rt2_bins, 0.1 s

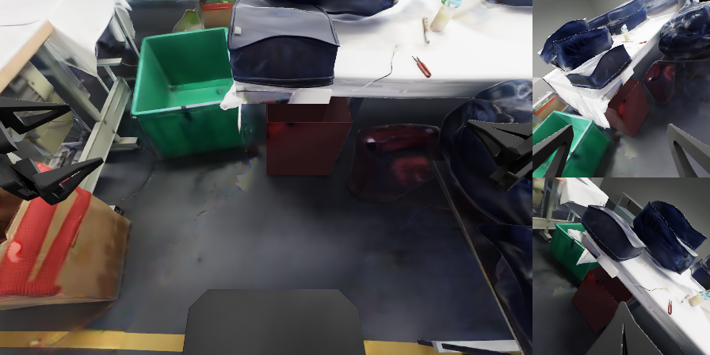R 471 -300 193, 85 49 -19, 51 -67 53, 0. L 441 299 205, 65 -73 -20, -74 -56 -37, 92. Base. Camera 216 24 470, 51 0 -86, 0 -100 0

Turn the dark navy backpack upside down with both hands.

0 128 128 128 128 128 128 255 128 128 128 128 128 128 20 132 128 128
